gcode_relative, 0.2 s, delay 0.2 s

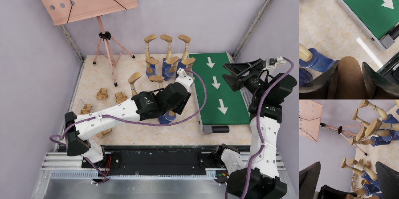R 302 -284 359, 90 43 -1, 15 -34 -93, 93. L 212 -95 258, 59 -56 -58, -64 -76 9, 35. Camera -117 19 860, 50 3 -87, 0 -100 -4

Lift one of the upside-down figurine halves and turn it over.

T2 G91 G1 X0.3 Y-1.3 Z9.4 A-5.6 B3.7 C4.4 S0.0
